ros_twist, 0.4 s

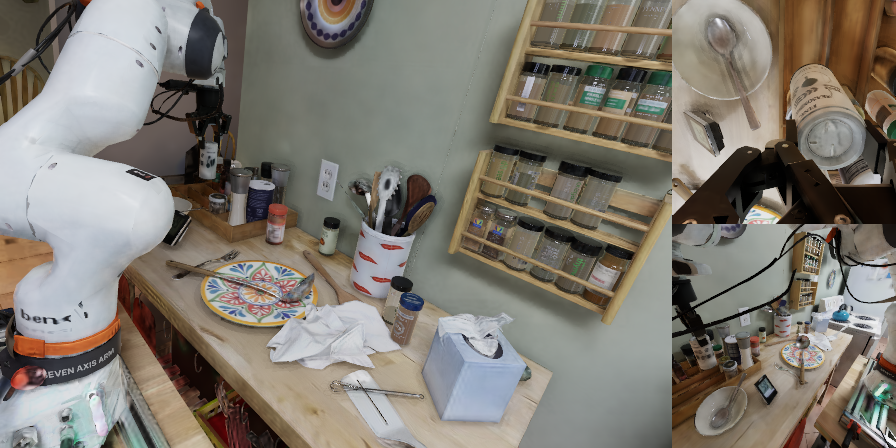R 470 546 235, 1 -10 -99, 99 11 0, 48. Camera -88 -514 523, 69 62 -38, 71 -68 18

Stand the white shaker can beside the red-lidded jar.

twist: {linear: {x: -0.087, y: -0.109, z: 0.002}, angular: {x: 0.00, y: 0.00, z: 0.46}}
gripper: {position: 0.009}
